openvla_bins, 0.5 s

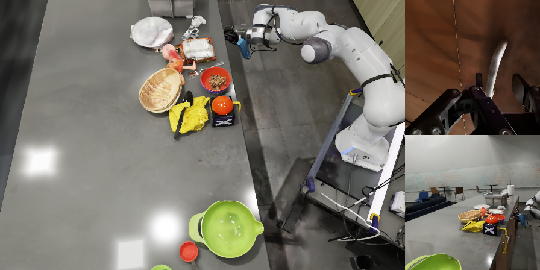R 113 -575 1552, -84 -20 50, -41 -36 -84, 38. Camera 1033, 0 -45 -89

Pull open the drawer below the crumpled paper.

128 128 128 128 128 128 114
